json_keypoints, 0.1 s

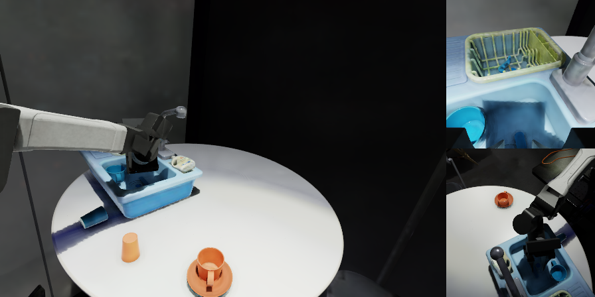R 610 151 80, 49 73 -49, 84 -55 3, 35. Camera 193 -361 431, 82 44 -36, 52 -85 13
{"arm": {"points": [551.9, 63.5, 138.3, 587.4, 165.5, 79.1, 633.3, 135.6, 80.5]}}

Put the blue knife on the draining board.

{"arm": {"points": [554.2, 63.0, 137.6, 588.0, 166.4, 79.5, 635.7, 136.5, 81.4]}}
